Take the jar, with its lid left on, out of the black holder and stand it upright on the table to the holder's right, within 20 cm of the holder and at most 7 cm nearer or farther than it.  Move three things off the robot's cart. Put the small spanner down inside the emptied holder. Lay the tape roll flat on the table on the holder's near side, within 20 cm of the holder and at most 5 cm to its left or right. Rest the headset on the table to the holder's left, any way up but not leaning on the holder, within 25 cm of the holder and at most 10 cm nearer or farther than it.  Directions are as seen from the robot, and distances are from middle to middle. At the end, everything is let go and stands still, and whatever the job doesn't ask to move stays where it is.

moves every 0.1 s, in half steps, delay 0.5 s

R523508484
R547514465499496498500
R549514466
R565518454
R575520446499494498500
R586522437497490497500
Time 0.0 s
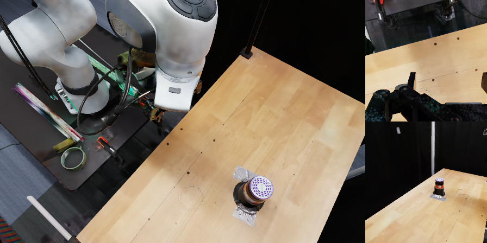C562 R491637328489599508580504560087e407530386

R590524432497490497500
R592526430496488499500
R595526429497488497500
R595526429495488496500
R595524427495488496500
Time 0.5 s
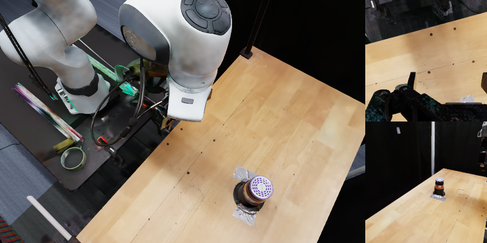C562 R499640323491599508580502560087e413529381

R595524429495488496500
R595524429495488496500
R597524430495488495500
R597524428495488495500
R597524428495488495500
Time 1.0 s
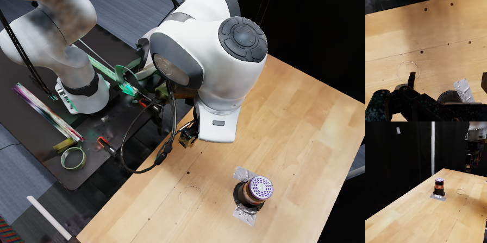C562 R514644313494600506577501564087e426530370

R597526428495488496500
R597526430495488496500
R592524432497490497500
R576518444497492497500
R568514451497492497500
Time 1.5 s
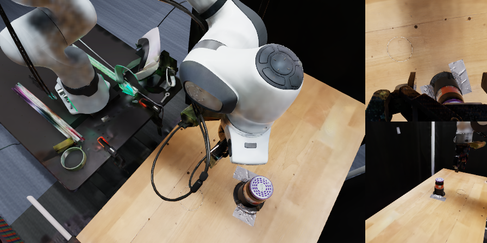C562 R528649303497600503573501568087e438535360

R558510458497492497500
R552506463496492499500
R547504467496494499500
R540504470498494499500
R534502474
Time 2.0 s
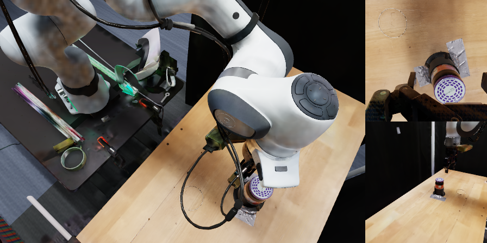C562 R541654294499600501570500571087e448542351

R530500475
R525500478
R522500479
R520498481
R517498484
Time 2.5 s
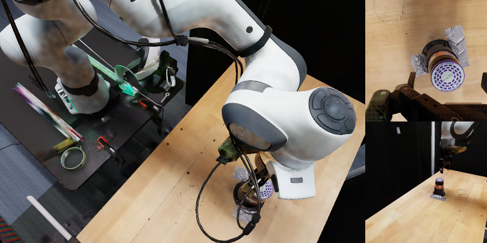C562 R548656289501600501569499573087e453546347

R511496489
R507494490
R505494491497496503500
R504492493
R504492493
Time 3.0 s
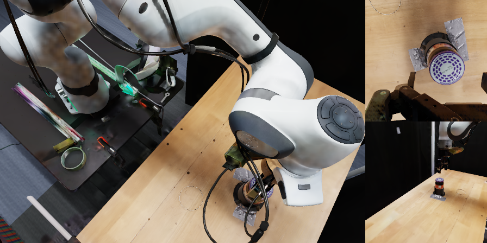C562 R552657286502600501569499573087e455549345

R504494495
R504496495
hold
hold
hold
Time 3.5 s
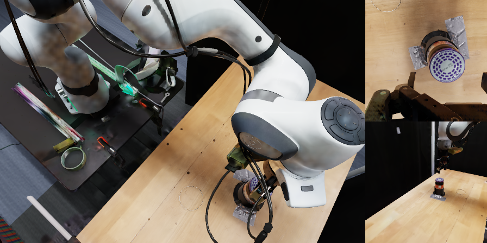C562 R553657286501600500568499573087e456549344

hold
hold
hold
hold
R502514501
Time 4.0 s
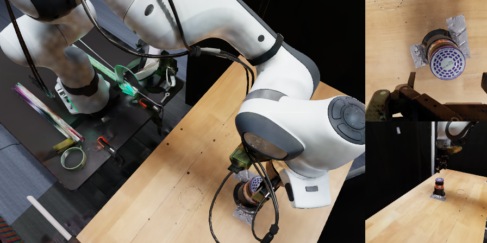C562 R553656285500600499567500574087e457550344

R506528502
R514556502
R520580502
R528588497
R526594495
R523592492
R519586491497504495500
R515578490497504495500
R510562493497504495500
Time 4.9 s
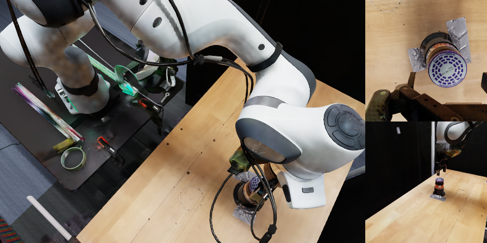C562 R554665287498600501566501575087e459553342

R505548495497504495500
R505528495495504495460
R505514495495504496460
R505504495495504496460
R505500497497506497460
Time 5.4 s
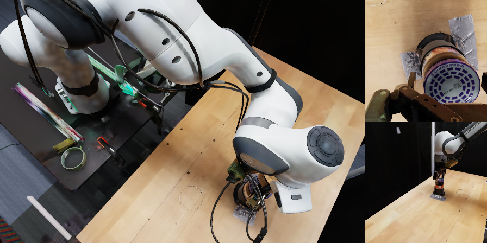C562 R555681287498600501565500576087e464560339

R505500497497506497460
R505500497497506495460
R505500497497506495460
R503500497497504495490
R503502497
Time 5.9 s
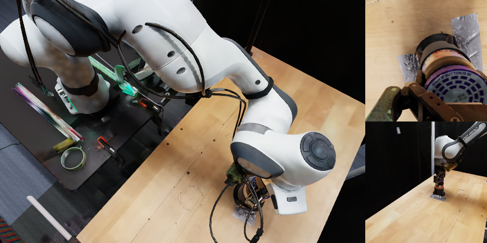C562 R555684287498600501565500576071e465562338

hold
hold
R501484498
R501468498
R501442498
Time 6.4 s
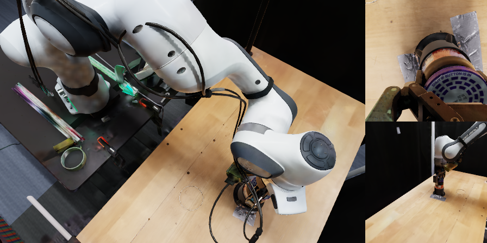C562 R556684287499600501567500575071e465561338

R501414498
R500392500
R498374499
R498386501
R495406505
R492436508
R491458510
R491470510
R491472510
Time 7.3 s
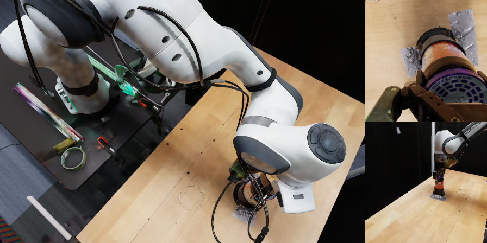C562 R557673285500600499566501575071e463558340

R491472510
R491472510
R491474510
R496476507
R498486506
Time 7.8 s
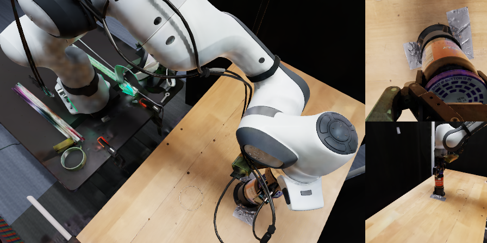C562 R557669285501600498566501575071e461555341

R499496504
R499504504
R499508504
R499508502
R491506489
R480504476
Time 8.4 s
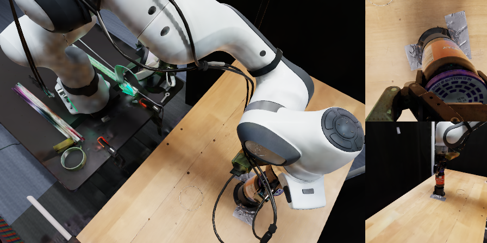C562 R556664286500600499568500574071e460554342

R463502454
R448500435
R443498430
R440496427
R439494429
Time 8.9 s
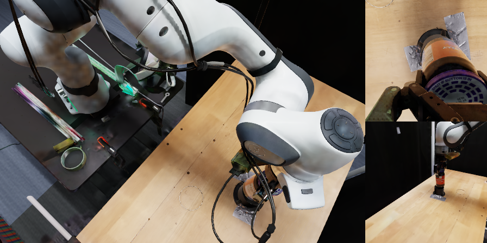C562 R555665286500600500568500574071e459554342

R438498431
R438502433
R445522439
R451540445
R470562460
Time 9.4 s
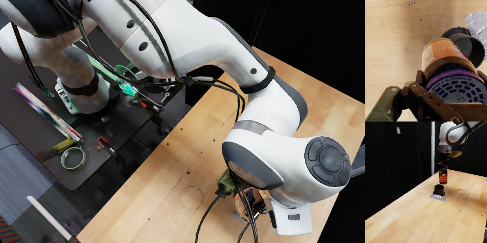C562 R546665274500600501568499573071e457554338

R488574470
R500572479
R507566483494498498490
R509554484494498498490
R509544484494498498490
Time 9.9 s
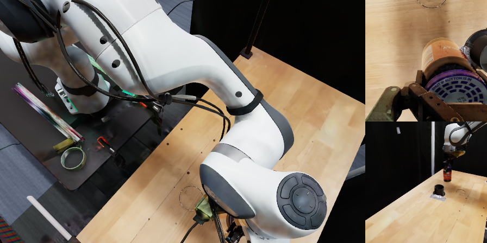C562 R534669262499600502568499573071e454554334

R509532484494498498490
R508528486494496498490
R506526487494496498490
R506524487492496498490
R505526489492498498490
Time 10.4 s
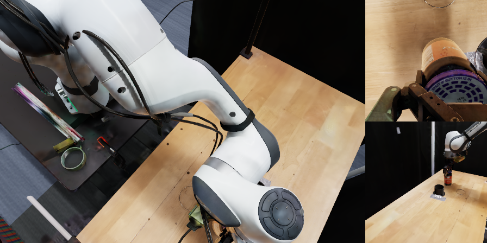C562 R533679262499600502568499573071e455558331

R503526490492498498490
R503524490494498498490
R503520490494498498490
R503514488494498498490
R504512487494498498516
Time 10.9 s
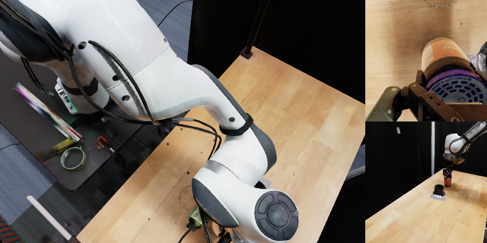C562 R533683262500600502568498573071e456559330

R504510487494498498516
R504510487494498498516
R503510490494496500511
R501512496
R500512500
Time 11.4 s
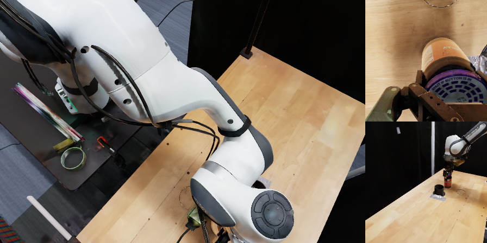C562 R532684263500600503568498573071e456559330

R498512501
R496512501
R496508499
R497504497
hold
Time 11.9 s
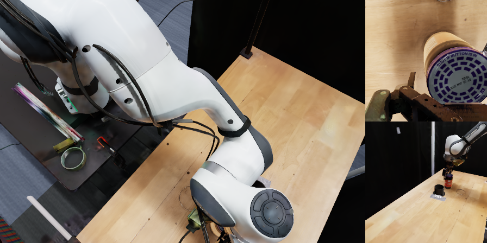C562 R533684261501600500567500574087e457560330

hold
hold
hold
hold
hold
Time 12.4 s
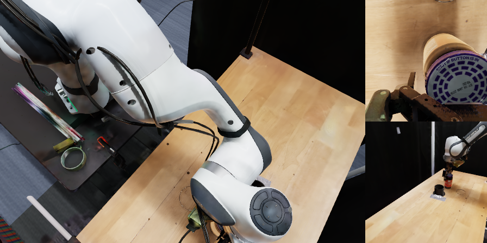C562 R533686261500600499567500575087e457560331

R491488510
R480480519
R461464535
R442450550
R423446559
R409448564
R399462563504502501500
R392476559
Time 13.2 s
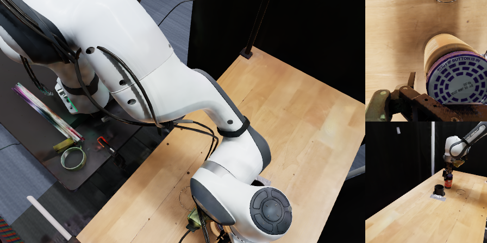C562 R532685262500600499566501575087e456558332

R391488555506500502493
R392496551506500500493
R393498549506500500492
R395498547
R398498546506502500495
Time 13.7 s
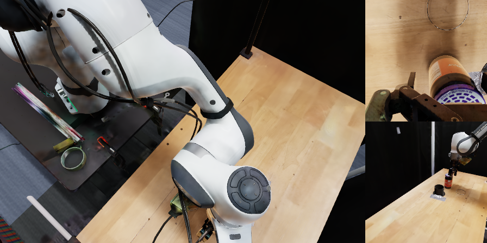C562 R521680268499600499567502574087e450550337

R400498547
R400496547506502500495
R402496545506502500500
R400496545506502500495
R403496543506502500500
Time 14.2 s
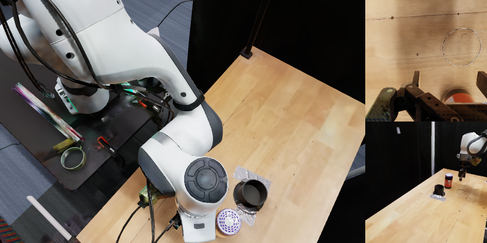C562 R502681274496600501566502575077e442543342

R403498543506502500495
R403498543
R403498543504502499495
R403498543504500499500
R403498541504500499495
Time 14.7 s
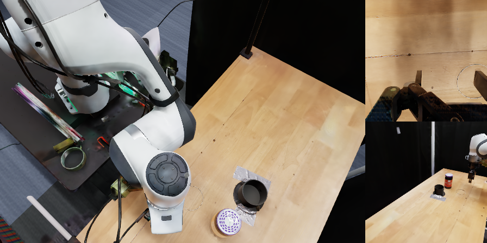C562 R484683279492600504567502575071e436539346

R404498539504500501500
R402498539504500501495
R402498537504500501500
R400498536503500503495
R399498534
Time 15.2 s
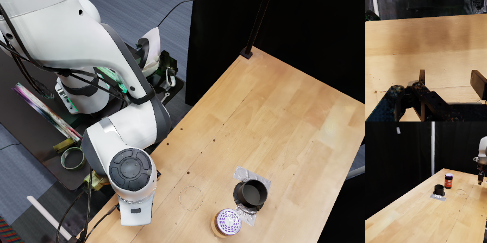C562 R465685285490599508567501574064e430536350

R401498534503500503495
R401500534
R401500534503498503495
R401500534
R403502535501498502495
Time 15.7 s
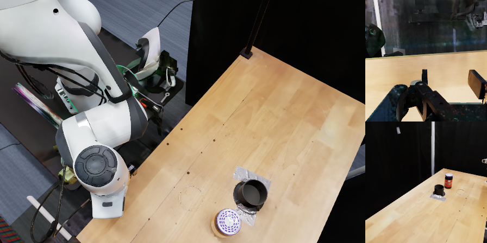C562 R448687291487599511567500574056e425534353

R405504536502500501500
R407508536502500501495
R407512536502500501500
R409516537501500502495
R416518534
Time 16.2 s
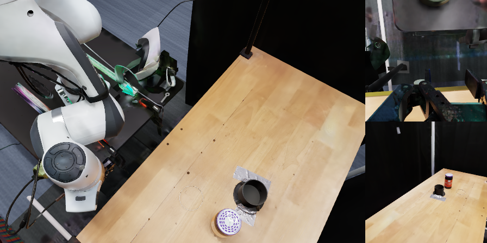C562 R431689295484598514567500574050e421532354

R438514528
R447516525502500501500
R455516521
R458516517
R460516516
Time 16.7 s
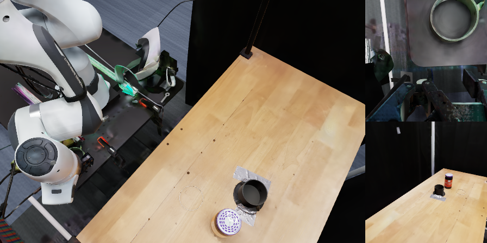C562 R413692302482597516567501574042e417532355

R465516513
R471514513
R474514511
R474512509
R474512509
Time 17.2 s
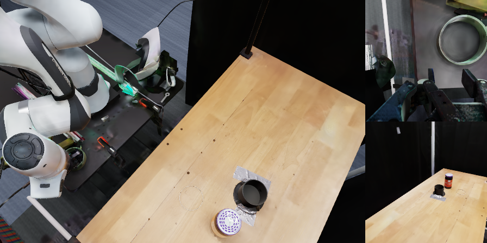C562 R405694305481597516567501574042e415532354

R476512510
R481508507
R486506506
R490504506
R491504504
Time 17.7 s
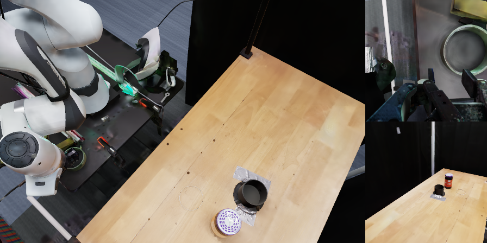C562 R401696307481597516567501574042e414533352

R491504504
R491504504
R493504504
R495502503
hold
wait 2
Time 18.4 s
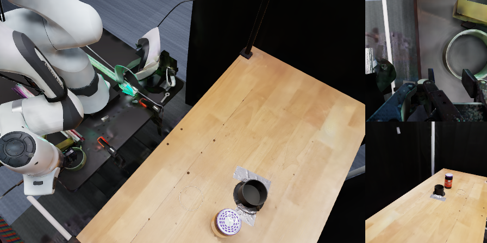C562 R399697307481597516567500574042e413533351

hold
R493508510
R486516521
R480528528
R479538529
R484542520
R490542514
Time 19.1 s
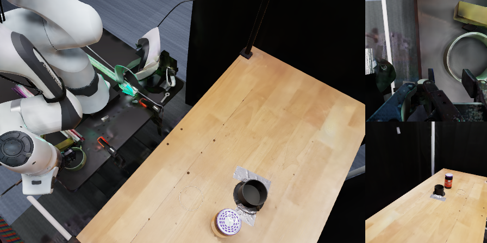C562 R398697308482597516567500574042e413534350

R494536507
R496528501501504504500
R495518495501504504460
R496510491501504504460
R497504487499504504460
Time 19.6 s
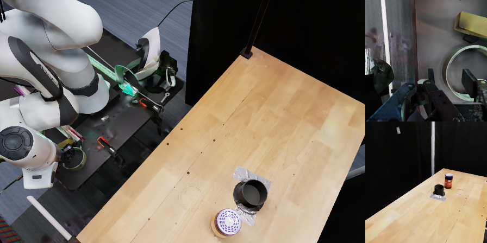C562 R395703312482597516565500576042e413535345

R497502487499504504469
R499502487499504504479
R499502487499504504488
R500502492501504504495
R500502494
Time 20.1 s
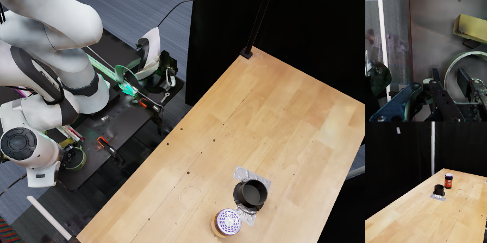C562 R395706314482597517565499576026e413538340

R501502496
hold
hold
hold
hold
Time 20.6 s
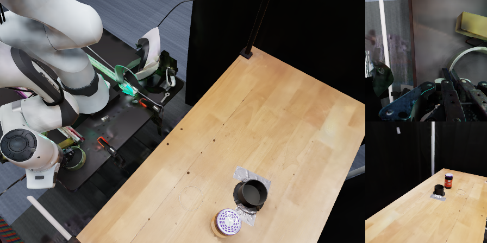C562 R395706313482597517567500574004e413538339

R501486498
R501470496
R501446498
R501422498
R504406501
R509398507
R513412514500498494496
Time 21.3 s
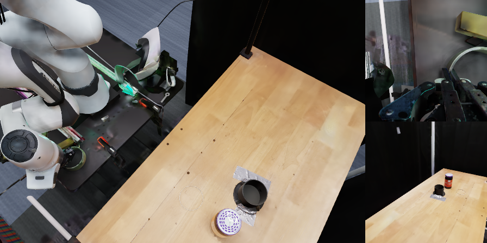C562 R395706313481597517567500574004e413537342

R517430521500498492496
R518454526500498492496
R516470525502498492496
R514482525504500493496
R510486524504500493496
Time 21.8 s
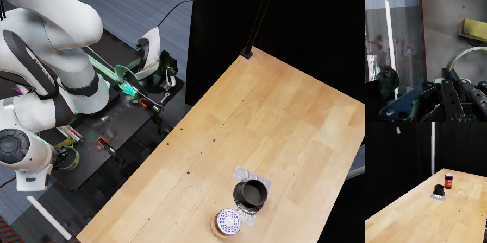C562 R392696310478596517567503574004e411533352

R511488522504500495496
R511488522504498495496
R510490517504498495496
R507490512
R503494505
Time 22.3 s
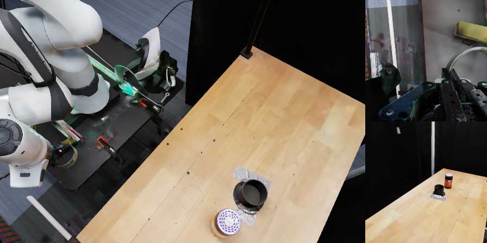C562 R393690310479597515567503574004e409530363

hold
hold
hold
R498504499
R499504498
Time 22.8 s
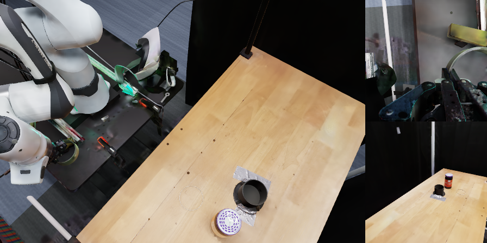C562 R395689313481597517567500574004e409530366

R499504498
R498504499
R498504499
R498504499
R498504499
R499502498
R499502498
R499502496
R499500496
R500500494
R500500494
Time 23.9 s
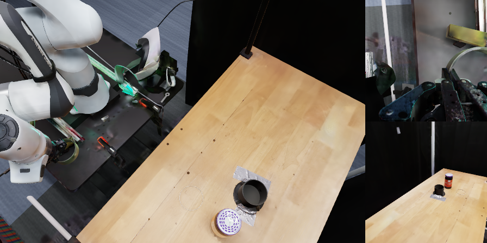C562 R395689313481597517567500574004e408530367

R499500496
hold
R530500496
R560500492
R560500494
R574498494
R580498496
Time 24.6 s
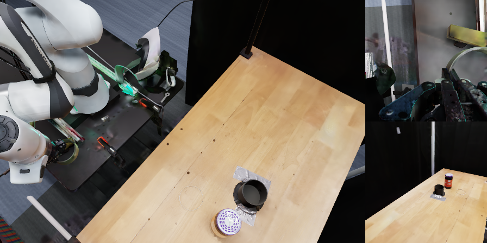C562 R394689313481597518567500574004e409530367

R591496494
R595496496
R597496496
R595496496
R595496496
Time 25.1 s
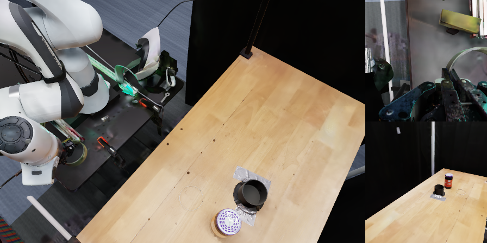C562 R405689311482597516566500575004e411530366

R595496496
R595496496
R595498496
R595498496
R593498495
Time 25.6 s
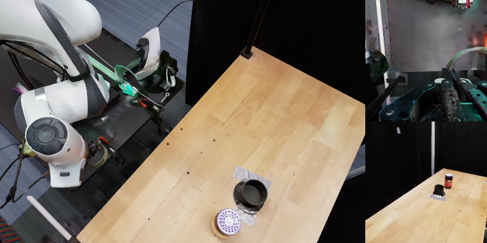C562 R423688309483597516566500575004e416530364

R593498493
R593498493
R595498494
R595498494
R595498494
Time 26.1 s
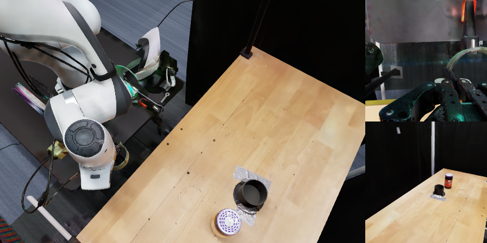C562 R442688308483597516566500575004e421531361

R593498493
R594498491
R594496491
R594496491503504505496
R594496491503504505496
